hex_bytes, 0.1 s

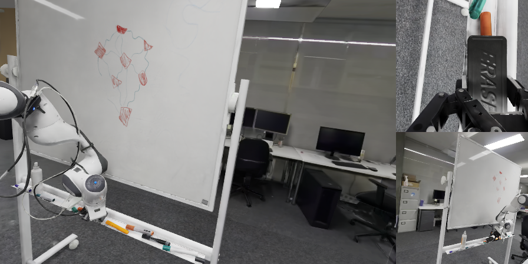R -441 660 865, -29 79 54, 21 -50 84, 51. Camera 685, 3 21 98, 99 -13 0

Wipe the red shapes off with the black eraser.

8228237A9800800800E12
